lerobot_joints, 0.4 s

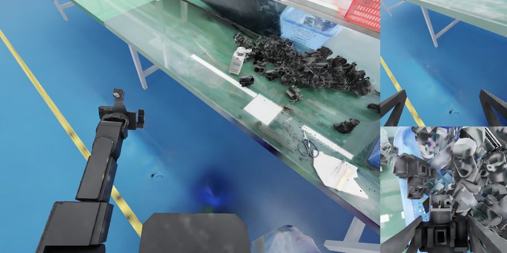R joints -45 43 -34 -23 -1 -4 52, 537 -766 159, 28 -41 -87, -83 -56 0, 59. L joints 5 -9 -1 87 0 1 -35, 601 269 102, 84 9 -54, 1 -99 -16, 99. Torso joints 20. Base. Camera 220 26 617, 52 1 -85, 1 -100 0
{"right_j1.pos": -45.4, "right_j2.pos": 42.7, "right_j3.pos": -33.6, "right_j4.pos": -22.5, "right_j5.pos": -0.8, "right_j6.pos": -3.8, "right_j7.pos": 51.8, "right_grip.pos": 59, "left_j1.pos": 4.8, "left_j2.pos": -8.7, "left_j3.pos": -0.8, "left_j4.pos": 86.9, "left_j5.pos": -0.2, "left_j6.pos": 0.6, "left_j7.pos": -34.6, "left_grip.pos": 99, "t1.pos": 20.3, "forward.pos": 0.0, "left.pos": 0.0, "turn_left.pos": 0.0}

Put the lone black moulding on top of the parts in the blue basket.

{"right_j1.pos": -45.5, "right_j2.pos": 42.9, "right_j3.pos": -33.6, "right_j4.pos": -22.4, "right_j5.pos": -0.5, "right_j6.pos": -3.8, "right_j7.pos": 51.8, "right_grip.pos": 50, "left_j1.pos": 4.8, "left_j2.pos": -8.7, "left_j3.pos": -0.8, "left_j4.pos": 86.9, "left_j5.pos": -0.2, "left_j6.pos": 0.6, "left_j7.pos": -34.6, "left_grip.pos": 99, "t1.pos": 20.3, "forward.pos": 0.0, "left.pos": 0.0, "turn_left.pos": 0.0}
